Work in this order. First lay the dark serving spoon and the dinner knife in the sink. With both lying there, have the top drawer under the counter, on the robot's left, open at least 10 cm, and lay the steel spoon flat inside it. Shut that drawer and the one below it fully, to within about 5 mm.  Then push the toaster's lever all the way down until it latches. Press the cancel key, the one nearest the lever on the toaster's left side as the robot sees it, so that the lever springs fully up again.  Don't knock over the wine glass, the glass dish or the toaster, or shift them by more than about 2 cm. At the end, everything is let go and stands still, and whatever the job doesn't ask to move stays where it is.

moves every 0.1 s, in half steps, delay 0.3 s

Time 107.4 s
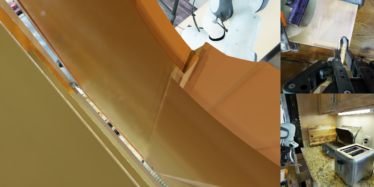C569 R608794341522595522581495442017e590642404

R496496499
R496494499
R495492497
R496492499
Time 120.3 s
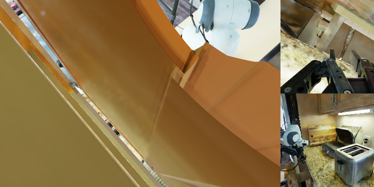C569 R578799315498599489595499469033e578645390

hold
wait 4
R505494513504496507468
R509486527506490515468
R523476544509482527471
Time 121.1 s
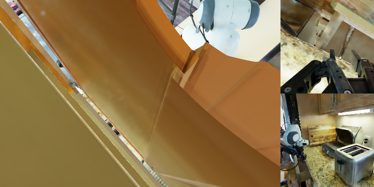C569 R578799315498599489595499469033e578645391

R534468553509478535481
R555476555509476537490
R570488551507474537500
R557494540505482528500
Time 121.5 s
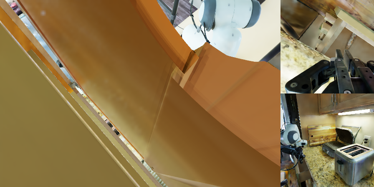C569 R580799318492600494597506476006e580645392

R559512523502484518500
R561526506503486512500
R565536496502488508500
R580552489503490505500
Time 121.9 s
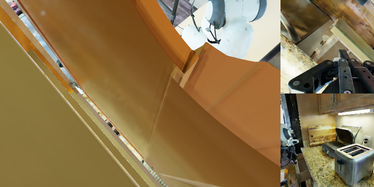C569 R589798325477597498597522489001e585644395

R586562481503490503500
R589568478502490501500
R590572472502490501500
R585576469501490504500
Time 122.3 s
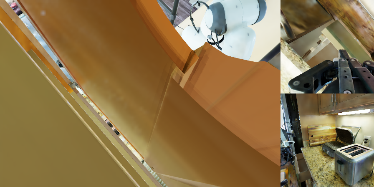C569 R597802326471596497596529497001e584646389

R566564474499494504500
R563566470496492507500
R564570466494490510500
R551556473494492508500
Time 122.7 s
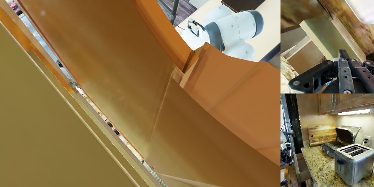C569 R608809322469595496595531503001e583652375

R556562468493492512500
R554568460489490515500
R549562465489490513500e538568435
R548566461487488515500e546574435
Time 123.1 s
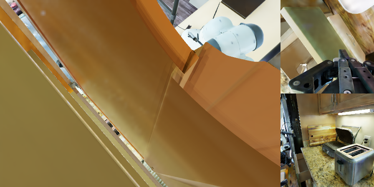C569 R615816318464593492593536508001e585660364

R543570457484488518500
R517556451484484520500
R496544450485482522500
R473532449487478524500
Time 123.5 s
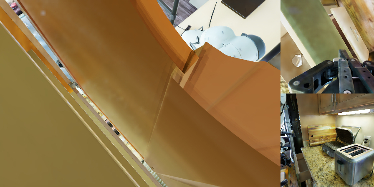C569 R620823312457589485589545511001e590667356

R460522446486476526500
R451518444487472530500
R441514434484468535500
R451514444488476526500
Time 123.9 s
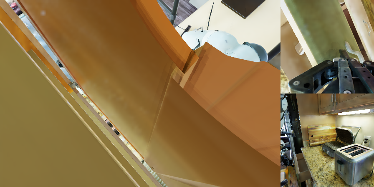C569 R618827303448582475581557515001e595674351

R447514437488474526500
R444512433488472528500
R458512448491476523500
R458512445490474527500
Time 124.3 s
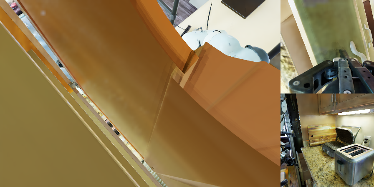C569 R610828296440571463569569521001e598677350

R460512446490472527500
R468512454492474525500
R471514456493476522500
R474512461494480518500
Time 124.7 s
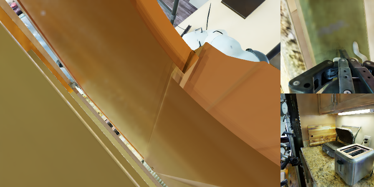C569 R601828288436561454558578523001e599681348

R479514464494480516500
R482514469495482514500
R486514475497484513500
R491514480497486511500
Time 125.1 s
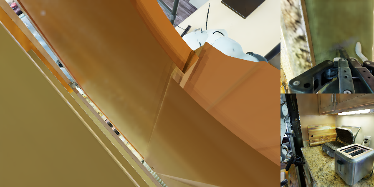C569 R596828282434552445547585525001e601684347

R496514484499488506500
R499514486499488506500
R497514486499488506500
R494514485498486509500
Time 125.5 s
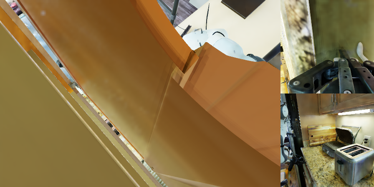C569 R592828279434546441540588524001e602686346

R494514485498488509500
R495514487499490506500
R493514489499492504500
R493514489500492502500
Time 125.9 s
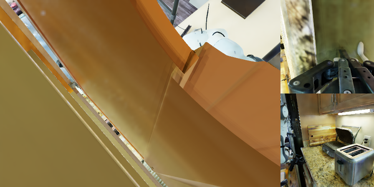C569 R592828277434544439537589525001e602686345

R493514489500494502500
R493514489500494502500
R491512490
R492512492
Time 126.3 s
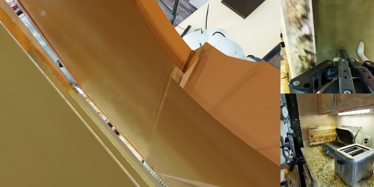C569 R592828277435543438535590525001e603687345

R492512492
R492512492
R492512492
R492512492
R492512492
R492512492
R502514501500502498500
R514518513499506496500
R521522519497512495500
R528528530496516493500
R534532539496520491500
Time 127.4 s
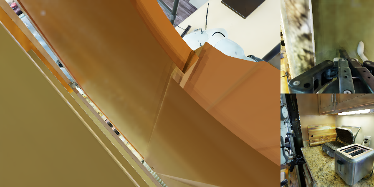C569 R592828277435543437535590525001e604688345

R540538546497522488500
R542542552497524486500
R542544554497526486500
R541550558495530487500
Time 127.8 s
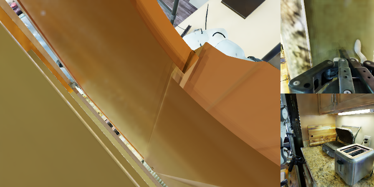C569 R594829278431542441538590521001e605690345

R540556560495532487500
R538564561495534489500
R533570560494534491500
R523582558494536493500
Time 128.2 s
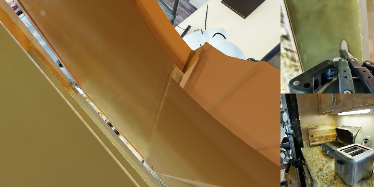C569 R598833283427544449545589513001e607693344

R514592558495536495500
R499602554494536499500
R489608548495534503500
R491590539497526505500
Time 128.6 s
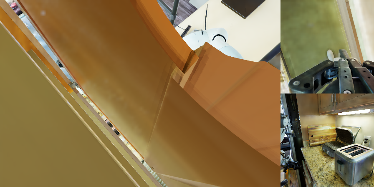C569 R601840289420545460549587502001e610701342

R486586534496524507500
R481582531497524511500
R478572528495522514500
R477564524496520517500
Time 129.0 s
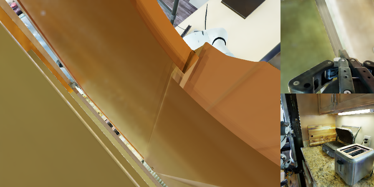C569 R597852293414543471546588494001e611714340

R476550510495514514500
R475538498497510511500
R472526488499506506500
R471518482
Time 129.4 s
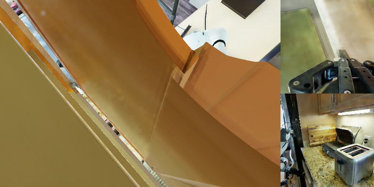C569 R592859295409536479539591487001e612726340

R470514480
R473514482
R478514487
R481516490
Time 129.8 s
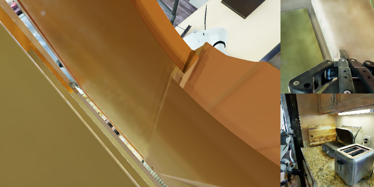C569 R587861292407531481534593484001e612732340

R489518497505500495500
R489520499505500495500
R489522497505500495500
R488522495505498495500
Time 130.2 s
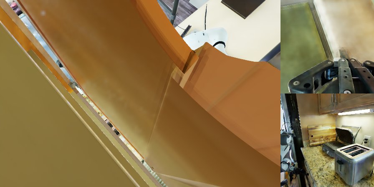C569 R584861289406530482533593483001e611733340

R486522495503498495500e502504501
R491522496503498495500
R491522498503498495500
R491522498503498495500
